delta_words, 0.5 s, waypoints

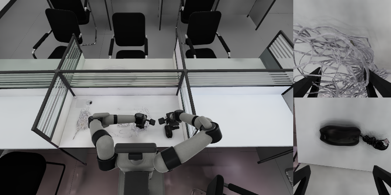R 200 1147 514, -2 100 1, -19 -2 98, 89. L -33 1233 548, -1 100 -1, -24 -1 -97, 62. Camera 1302, 1 83 55, 100 -1 0

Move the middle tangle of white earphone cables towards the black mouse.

R near 2 tipnear 1 cw 1 open 1 L right 6 down 28 near 1 tipaway 0 close 5
